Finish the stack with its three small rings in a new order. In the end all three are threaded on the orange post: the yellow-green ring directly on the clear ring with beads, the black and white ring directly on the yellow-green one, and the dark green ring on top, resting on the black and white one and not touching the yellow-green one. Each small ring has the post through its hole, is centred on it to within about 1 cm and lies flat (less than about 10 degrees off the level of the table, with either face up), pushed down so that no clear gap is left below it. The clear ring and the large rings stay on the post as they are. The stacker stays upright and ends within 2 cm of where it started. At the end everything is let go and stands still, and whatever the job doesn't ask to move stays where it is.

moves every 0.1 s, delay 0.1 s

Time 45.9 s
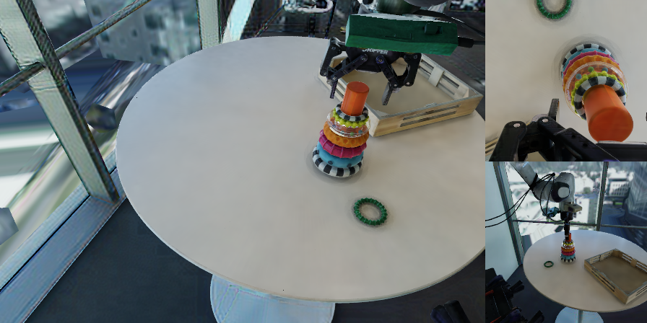C546 R553589375499600500402499521088e615467289

R519505438
R521528433
R518549441
R516561450
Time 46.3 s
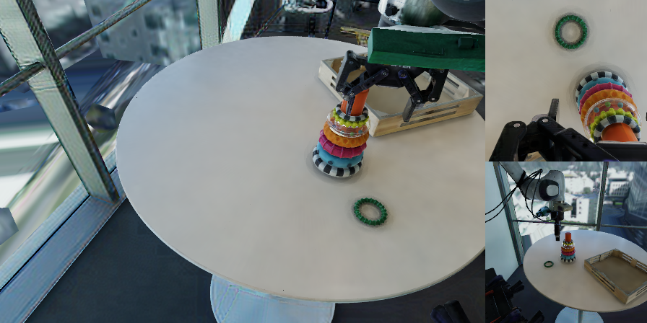C546 R558591359501600499402501521088e618462281

R512569463
R507574474
R502577485
R499578493
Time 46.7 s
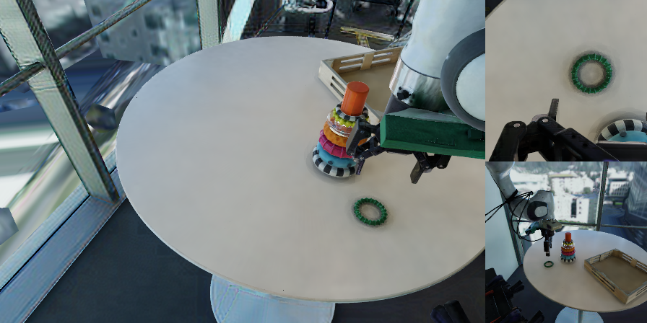C546 R562612345500600498402501522088e615464283

R497571501
R496563507
R494547511
R492534514
